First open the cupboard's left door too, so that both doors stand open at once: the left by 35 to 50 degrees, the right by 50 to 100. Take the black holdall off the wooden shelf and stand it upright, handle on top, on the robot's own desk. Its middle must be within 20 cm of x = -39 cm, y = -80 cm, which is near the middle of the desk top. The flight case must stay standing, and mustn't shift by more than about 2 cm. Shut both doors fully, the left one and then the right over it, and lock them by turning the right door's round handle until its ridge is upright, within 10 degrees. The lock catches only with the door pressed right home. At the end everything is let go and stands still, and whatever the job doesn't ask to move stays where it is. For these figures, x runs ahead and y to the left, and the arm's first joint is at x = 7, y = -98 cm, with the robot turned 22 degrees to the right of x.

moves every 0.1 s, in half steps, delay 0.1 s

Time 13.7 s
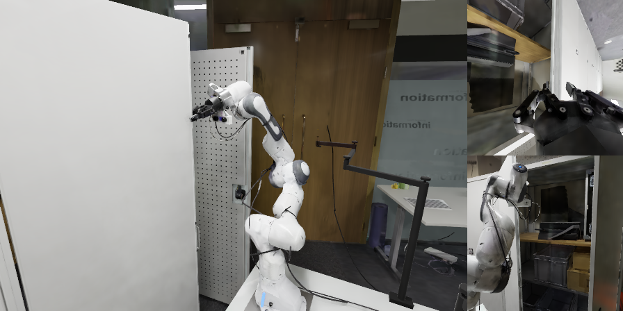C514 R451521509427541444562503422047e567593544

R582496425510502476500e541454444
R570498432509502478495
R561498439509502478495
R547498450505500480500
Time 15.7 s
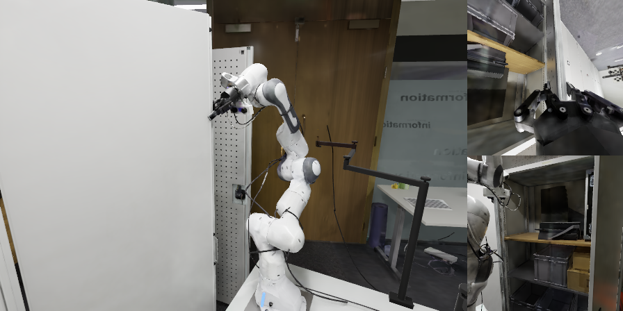C514 R470518490435556449561499421042e575583533

hold
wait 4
R509502504
R513502509
R525502521
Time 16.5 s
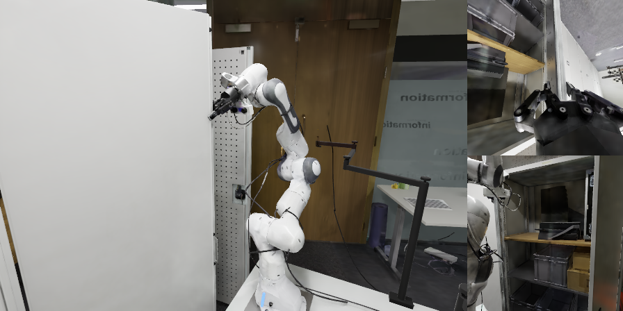C514 R471518490435556449562500421042e575584533

R534500530
R531502551495504497500
R524502568489510495500
R498506590481516488505
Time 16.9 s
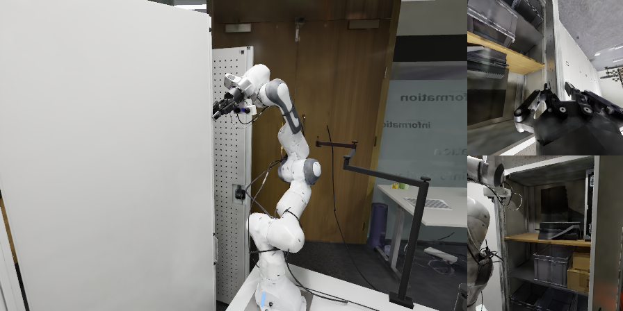C514 R475519496435556449561498421042e576585534

R474510603473520482505
R443514615465526476505
R421516619458532472500
R398514610457534470500
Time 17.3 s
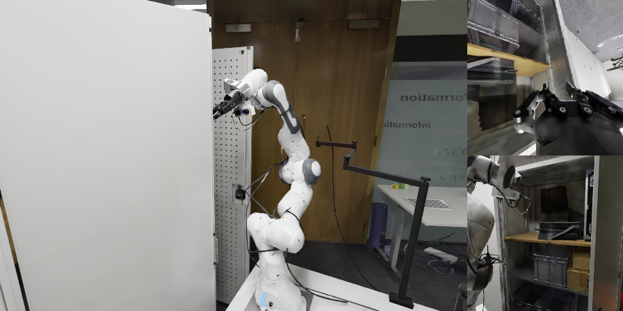C514 R471522511434554448553485417047e576586534

R381510600457536470500e447454489
R362504577459536471500e436446486
R345500560460538473500
R330500536463538475500
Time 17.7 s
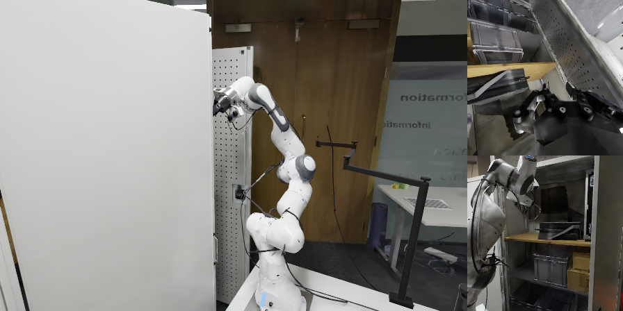C514 R457527528434553447536461416047e571583535

R320502520465536476500
R317506510467536477500
R314508506467534477500
R314508506467536477500
